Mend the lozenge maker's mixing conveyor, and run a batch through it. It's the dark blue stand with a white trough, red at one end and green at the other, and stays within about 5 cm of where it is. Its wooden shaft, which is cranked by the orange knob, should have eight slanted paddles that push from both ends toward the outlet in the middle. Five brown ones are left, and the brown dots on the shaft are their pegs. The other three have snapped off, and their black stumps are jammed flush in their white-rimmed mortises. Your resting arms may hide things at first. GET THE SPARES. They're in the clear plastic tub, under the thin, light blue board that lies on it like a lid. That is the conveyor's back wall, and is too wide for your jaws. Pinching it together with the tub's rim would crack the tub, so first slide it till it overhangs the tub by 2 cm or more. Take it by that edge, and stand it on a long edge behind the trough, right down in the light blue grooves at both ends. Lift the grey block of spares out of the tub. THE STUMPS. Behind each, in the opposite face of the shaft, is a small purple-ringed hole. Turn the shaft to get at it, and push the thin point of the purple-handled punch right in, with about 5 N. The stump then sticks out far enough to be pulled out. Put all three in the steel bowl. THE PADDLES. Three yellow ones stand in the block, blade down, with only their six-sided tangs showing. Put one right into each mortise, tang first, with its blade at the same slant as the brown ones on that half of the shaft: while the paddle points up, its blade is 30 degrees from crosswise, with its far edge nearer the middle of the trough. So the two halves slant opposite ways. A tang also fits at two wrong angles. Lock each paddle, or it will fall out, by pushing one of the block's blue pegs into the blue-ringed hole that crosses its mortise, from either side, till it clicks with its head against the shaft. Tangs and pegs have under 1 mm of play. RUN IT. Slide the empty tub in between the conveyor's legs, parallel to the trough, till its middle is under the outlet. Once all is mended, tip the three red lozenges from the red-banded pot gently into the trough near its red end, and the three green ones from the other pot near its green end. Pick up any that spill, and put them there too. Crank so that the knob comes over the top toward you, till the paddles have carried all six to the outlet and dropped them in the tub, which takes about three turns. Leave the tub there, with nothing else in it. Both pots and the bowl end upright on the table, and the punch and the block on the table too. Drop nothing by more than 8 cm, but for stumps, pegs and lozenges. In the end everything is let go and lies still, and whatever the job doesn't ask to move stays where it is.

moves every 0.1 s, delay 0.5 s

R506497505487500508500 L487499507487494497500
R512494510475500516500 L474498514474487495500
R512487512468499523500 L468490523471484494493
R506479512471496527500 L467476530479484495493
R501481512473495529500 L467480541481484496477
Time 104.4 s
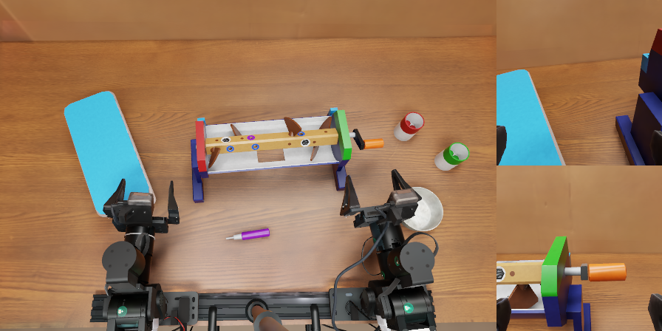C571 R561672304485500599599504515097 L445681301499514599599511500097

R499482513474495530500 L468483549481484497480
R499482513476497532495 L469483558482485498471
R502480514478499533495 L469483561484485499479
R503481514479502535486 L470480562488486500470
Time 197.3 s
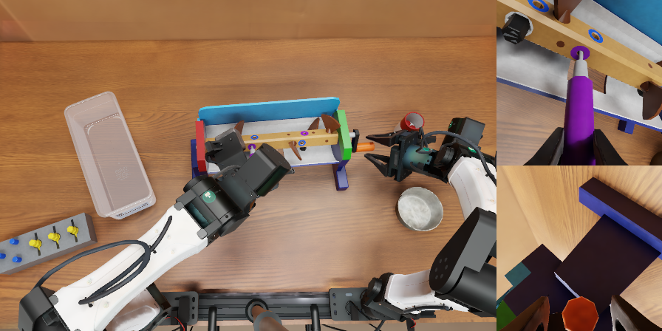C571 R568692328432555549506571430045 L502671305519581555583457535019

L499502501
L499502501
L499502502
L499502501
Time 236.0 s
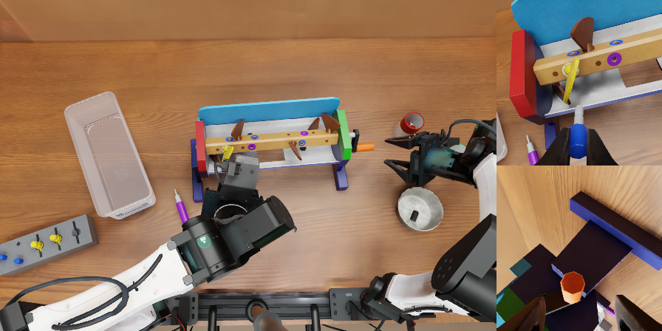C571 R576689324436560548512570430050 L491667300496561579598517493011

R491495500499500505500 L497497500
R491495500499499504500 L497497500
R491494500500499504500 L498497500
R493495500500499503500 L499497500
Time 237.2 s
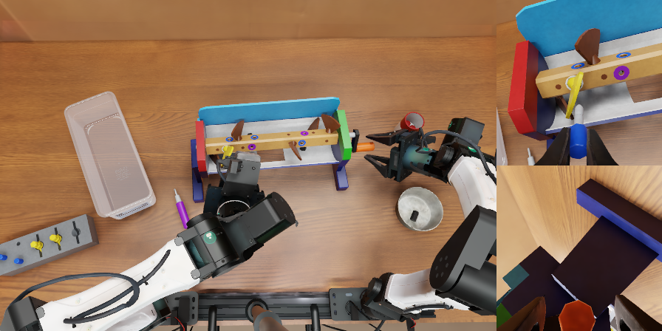C571 R568692328432555548506570429050 L490667302492558581598521495011

hold
hold
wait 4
R500500500500500500462
R500500500500500500462
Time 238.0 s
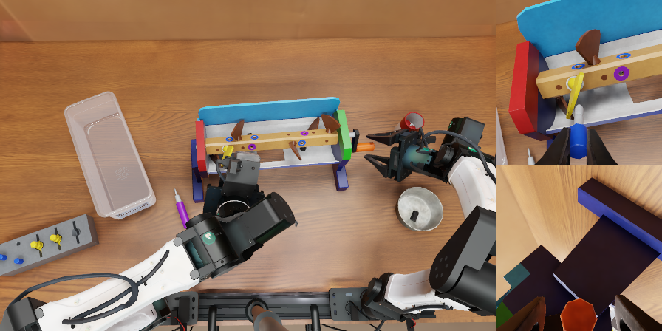C571 R568692328432555548506570429050 L490667302492558581598521495011

R500500500500500500483
R500500500500500500492
R500500500500500500492
R500500500500500500492
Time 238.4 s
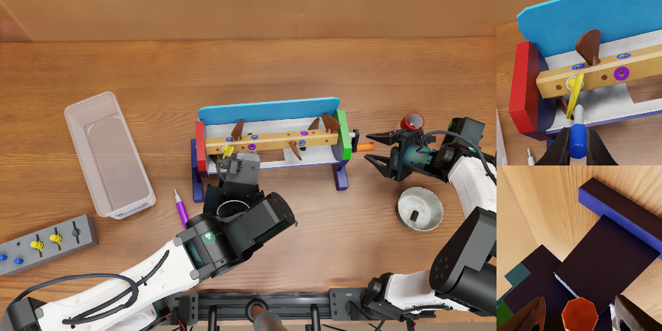C571 R568692328432555548506571429040 L490667302492558581598521495011

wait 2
R504492493501501499490
R507484485502502499490
R510472487505501498490
R510465494508501497490
R507465502507500497490
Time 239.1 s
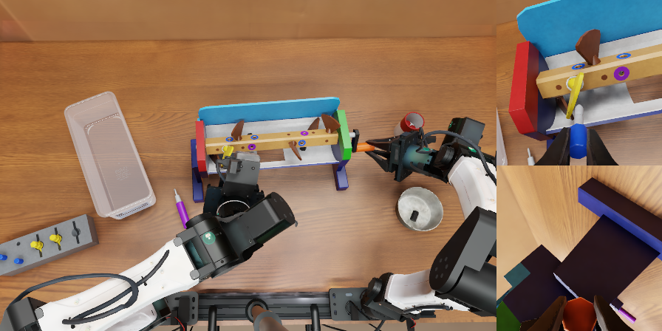C571 R568692328432555548506570429021 L490667302492558581598521495011

R504466505506499497490
R503470511504499498490
R503475514503499498490
R504481512503499498490
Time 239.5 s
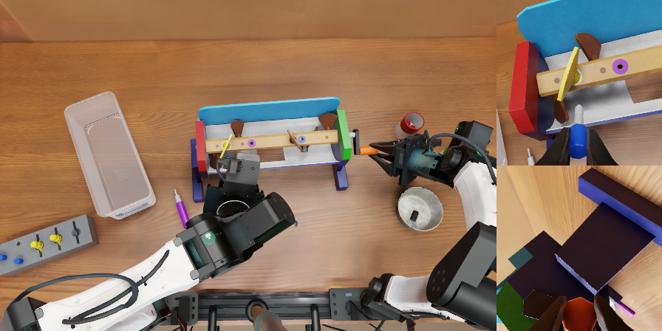C571 R569685323432555549506571430021 L490667302492558581598521495011

R504487510504499498490
R503492507504499499490
R503495505503499499490
R502497503
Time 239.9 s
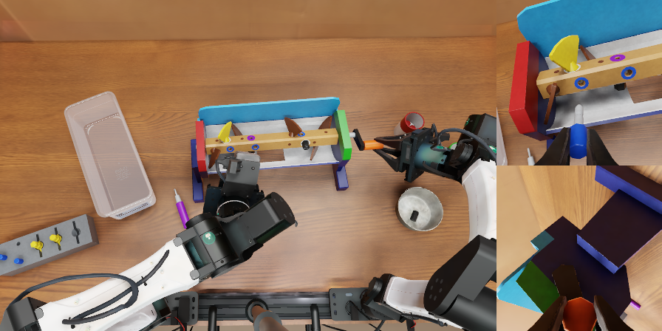C571 R569679324432554549506571430021 L490667302492558581598521495011

R501500502502499500490
R500502500501499501490
R500502500
R500502501
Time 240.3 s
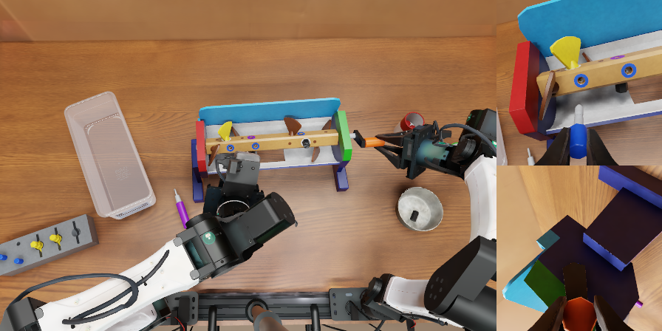C571 R569677325432555549506570429021 L490667302492558581598521495011

R500502500
R500502500
R500502500
R500502500
R500502500
R500502500
R500502500
R500502500
R500502500
R500502500
R500502500
R500502500
R500502500
R500502500
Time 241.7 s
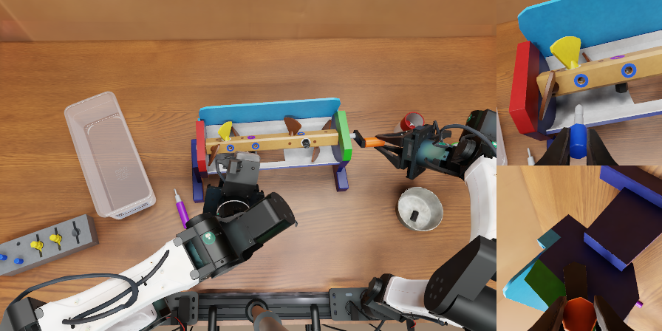C571 R569677325432555549506571430021 L490667302492558581598521495011

R500502500
hold
hold
hold
hold
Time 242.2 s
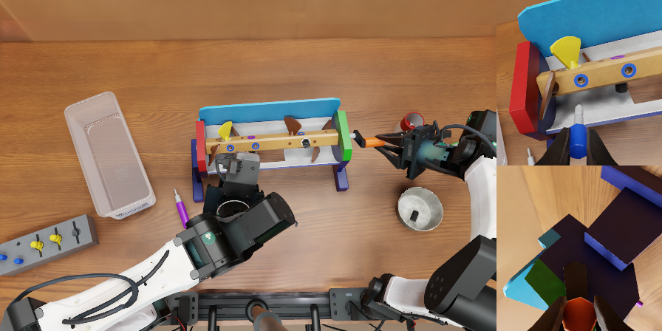C571 R569677325432554549506571430021 L490667302492558581598521495011

hold
R500500501499500499525 L498503511496500500490
R500500502499500499525 L497505520493500499490
R501498503499501499515 L498506525491500499490
R500495502 L502511521492502501490
R500494502 L504514515494504501490
R500494502 L504514512496504502490
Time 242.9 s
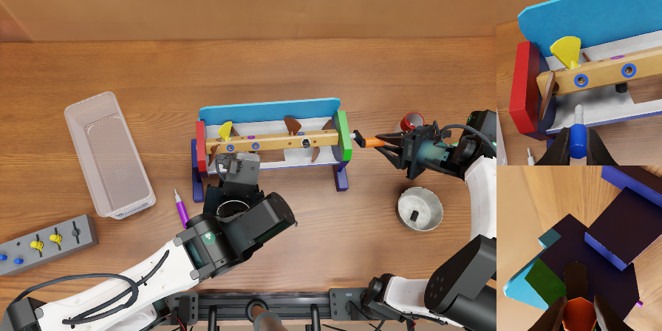C571 R569677325431554549506572430026 L489667302492558581598521495011

R501494502 L502514510497503503490
R501494502 L500517508497502504490
R501494502 L499518507497502504490
R502494502 L498519505496501504490
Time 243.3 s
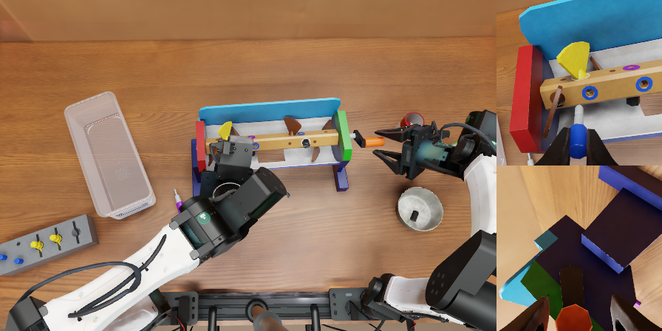C571 R569679325431554548507571430045 L488669309491564577598518496011

R502494502 L497520503496501505490
R502494502 L498519501496501505490
R502495501 L498518501497501504490
R501495501 L498518500496501504490
